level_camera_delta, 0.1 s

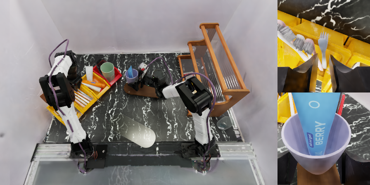R -61 737 536, -92 5 40, 40 0 92, 71. L -423 774 501, -36 93 -11, 34 24 91, 17. Camera 849, -2 86 51, 100 2 0

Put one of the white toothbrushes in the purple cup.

R500500500500500500459 L500498501501500501501
